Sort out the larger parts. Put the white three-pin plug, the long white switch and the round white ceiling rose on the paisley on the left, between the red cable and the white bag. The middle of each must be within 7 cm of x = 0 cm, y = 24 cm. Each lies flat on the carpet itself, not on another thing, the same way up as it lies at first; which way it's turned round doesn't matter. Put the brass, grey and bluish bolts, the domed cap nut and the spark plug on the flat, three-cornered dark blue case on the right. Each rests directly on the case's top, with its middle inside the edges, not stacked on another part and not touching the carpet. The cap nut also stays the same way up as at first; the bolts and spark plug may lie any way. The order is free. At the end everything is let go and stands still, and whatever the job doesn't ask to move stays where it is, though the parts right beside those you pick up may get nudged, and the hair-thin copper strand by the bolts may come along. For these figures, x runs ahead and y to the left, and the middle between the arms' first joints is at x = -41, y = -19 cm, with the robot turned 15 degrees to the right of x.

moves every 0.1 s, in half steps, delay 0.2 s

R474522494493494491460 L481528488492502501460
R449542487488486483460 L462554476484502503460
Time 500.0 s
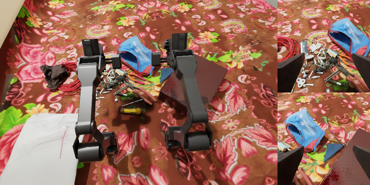C560 R535642385496567574600499507087 L456642376496566575600499507086

R419568481477472470460 L439588462470506503467
R404584477467462461479 L428604455461508505488
R394592472462452456500 L422612451455512504506
R396590472460446458500 L424610451452512502500
R396590472455438460500 L420610449452512502500
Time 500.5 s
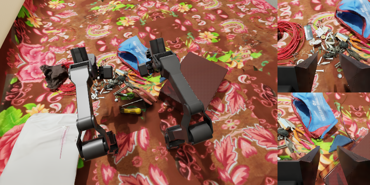C560 R518657380497580559593480531029 L443660368497581559600502502038

R394588474455434464500 L422610449452514502500
R396586472457434470500 L424608451456514500500
R392586470456434478500 L424604451458512500500
R396584472461438484500 L439580462472508499500
R398582473465444489500 L454560472482504500500
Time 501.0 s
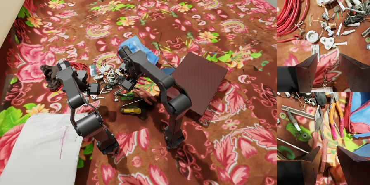C560 R495677374502596528558476578028 L426684356501597526600501490038

R421564481474460494500 L477530488492502499500
R441544487484474499500 L492510495
R472520493492490501500
R490506499
hold
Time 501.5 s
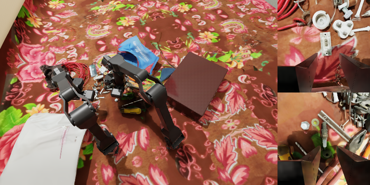C560 R473696368504600501519498598028 L416697350503599511599499486038

hold
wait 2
R496526500502500500500 L499528506500490500500
R492554499502498500500 L497556514502480502500
R494560497 L499564512500482500500
R498550500 L499554510500492500500
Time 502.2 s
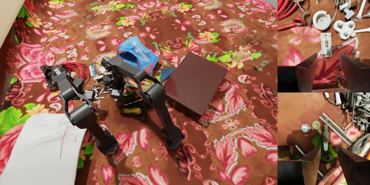C560 R472698368503600501519499598028 L416698350503599512599499487038

R500532502 L499534506
R500522500 L500522504
R500512500 L500512500
R500506500 L502508500
R500500498500500500481 L500502500500500500479
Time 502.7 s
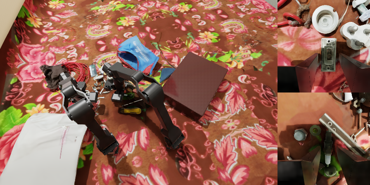C560 R471709367503600501518499598028 L416710353501599512600500496038

R502498500500500500481 L500500500500500500479
R500498500500500500493 L500498500500500500493
R500500500500500500495 L502498500500500500494
R498498500500500500495 L500500500500500500494
R502500498500500500495 L500500500500500500494
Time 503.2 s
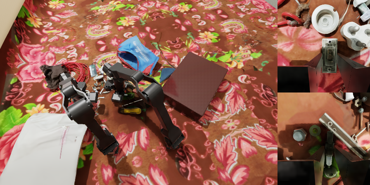C560 R472710367503600501518499598014 L416710353501599512600499495023

R500500500500500500504 L500500498500500500504
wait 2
R502466500 L500468498
R504434498 L499438494
R542418522502510500500 L459420488500490500500
R576422545504518498500 L422424479500484500500
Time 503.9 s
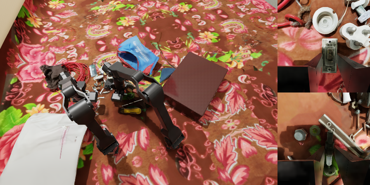C560 R471706367503600501518499598014 L416707353501599512600500496023

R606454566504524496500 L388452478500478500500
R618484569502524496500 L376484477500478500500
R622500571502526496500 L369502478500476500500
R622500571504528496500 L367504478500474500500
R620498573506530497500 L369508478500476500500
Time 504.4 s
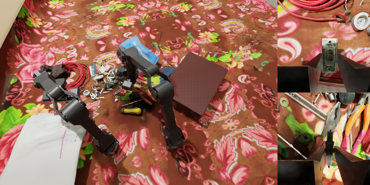C560 R493693380505600502534496594014 L393695348499599512599500512023

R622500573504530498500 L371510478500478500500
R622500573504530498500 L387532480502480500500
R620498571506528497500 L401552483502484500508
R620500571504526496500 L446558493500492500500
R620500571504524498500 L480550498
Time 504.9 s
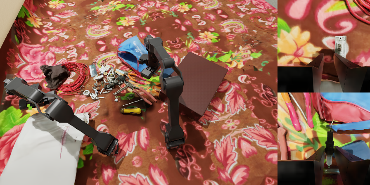C560 R524694398508600505557491582014 L363701343497599512595499530018

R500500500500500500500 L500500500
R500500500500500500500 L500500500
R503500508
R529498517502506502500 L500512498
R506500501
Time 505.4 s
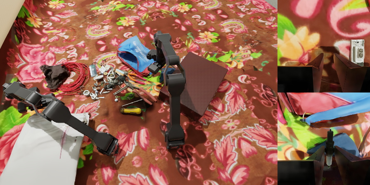C560 R536694406509599505565490576014 L358706342497599511595500532018

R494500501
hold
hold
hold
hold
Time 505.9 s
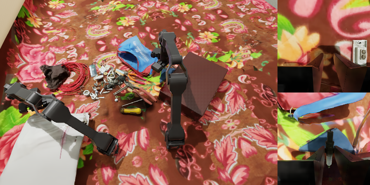C560 R539694408509599506566490575014 L358707342497599511595499532018

R525502512502504498500 L502474498500500500520
R552504527502510498500 L504446496500500500520
R571528539502514498500 L539448510500496500510
R573552541502516498500 L575464519502490500500
R546556526500510498500 L576486523502490500500
R517548512 L559498517500494500500
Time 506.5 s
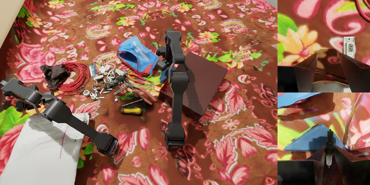C560 R547696412511599506570488571014 L361699342496599511594500533040

R500532504 L527500509
R500524502 L508500501
R502510500
R500504498
hold
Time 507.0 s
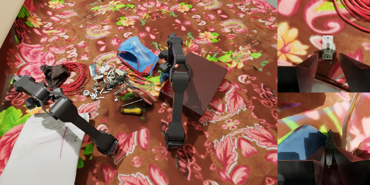C560 R552707415512599506572487568014 L373698346496599511593500538038

hold
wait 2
R500500500500500500514 L502528500
R498498500502498500510 L504556502
R494466495500500500505 L502562504500502498500
R491432491500500502495 L497550506
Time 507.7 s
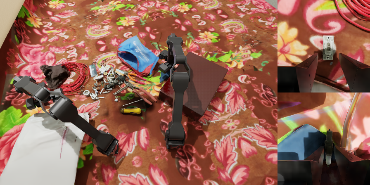C560 R553707415512599506572487568022 L373701346496599512593500538038

R449430463498500500508 L497534506
R407446439494498499506 L500522504
R382478425492496501500 L500512500
R380494423492496501500 L502506502
R381504421492498499500 L502502502500500500479
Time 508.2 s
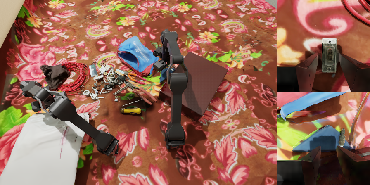C560 R540694407512599504571489569028 L373710346496599511593499537038

R378504423494498499500 L502500500500500500479
R377502421492496499500 L502502500500500500492
R379504421492496499500 L502502500500500500495
R379502421492496501500 L500500500500500500494
R379500421492498501500 L500500500500500500494
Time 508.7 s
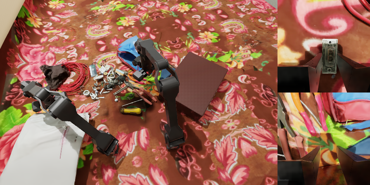C560 R512693390513599499569492572028 L373711347496599512593499537023

R378498423492498501500 L500500500500500500505
R378502423492498499500
R378504423492498499500
R382504425494496501500
R413516444
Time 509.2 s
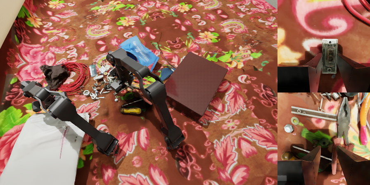C560 R479694369514599493567496574028 L373711347496599512593499537023

R439524460496498500500
R471518483
R490506495
hold
hold
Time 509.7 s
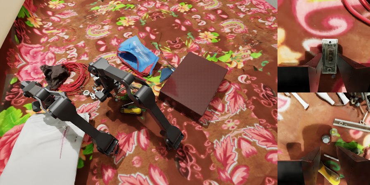C560 R462697358514599490565499576028 L373711347496599512593499537023

hold
hold
R500526496 L500472498
R499552494 L501446494
R499558494 L461434486500504500500
R502548496 L424440477500506502500
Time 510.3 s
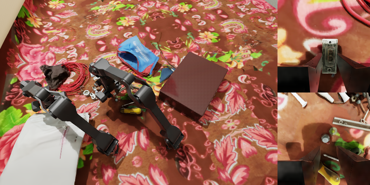C560 R462700358514598490565499576028 L373708346496599511593499537023

R502532498 L422492479500506502500
R500522498 L441542487500506500500
R500512500 L472556495
R500508500 L488540499
R502502500500500502482 L496524500
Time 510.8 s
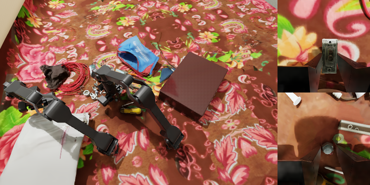C560 R463709357514599490565498576028 L360705342497599512594499533023

R502500500500500502482 L500520500
R500500500500500500492 L500508500
R500500500500500498494
R500498500500500500494
R500500500500500500494
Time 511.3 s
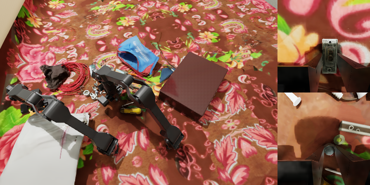C560 R462710357513599490566499576016 L359711342497599512595499532023

R502500500500500500504
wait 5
R500470500 L500500500500500500514
R500438502 L500498500500500500513
R532420521500502500500 L502472496498498500508
R569422538500504500500 L502444496
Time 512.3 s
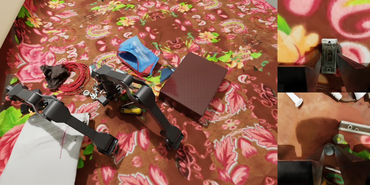C560 R462706357513599490565499576016 L359711342497599512595499532033

R597454555500506500500 L535424509500488500514
R609482560 L570422520500478498514
R617502563500504498500 L599452537500468498507
R619504565502506498500 L612480544500464500500
R617502563502506500500 L618500549500460498500
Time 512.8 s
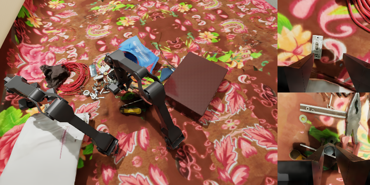C560 R479694367513599489568500573016 L365697344496599511592499540052

R617504563500506500500 L616502549500458498500
R615502563500506500500 L618502549500458500500
R617502563500506498500 L616502549500460500500
R615504563 L610504548502464500500
R615508561500504498500 L606506544502468500500
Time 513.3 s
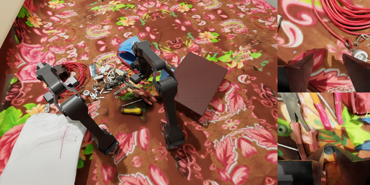C560 R512694384512599489572500569016 L397694358493599508571499571051

R602528553 L579512533502478500500
R588548544502504500500 L556520523500486500500
R548556522 L523514508500494500500
R517550510 L508506501
R500536500
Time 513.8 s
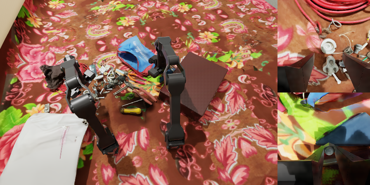C560 R537701396512599488575499567016 L418697368490599507555499584051

R502522498
R502510500
R500504500
hold
hold
